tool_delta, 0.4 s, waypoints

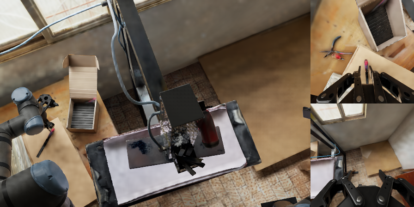R 571 1025 340, -6 88 47, 99 -2 17, 88. L -528 1451 377, 4 98 -17, 86 -12 -49, 30. Camera 1587, 0 95 33, 100 0 0

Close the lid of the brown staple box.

L605449498484524553499
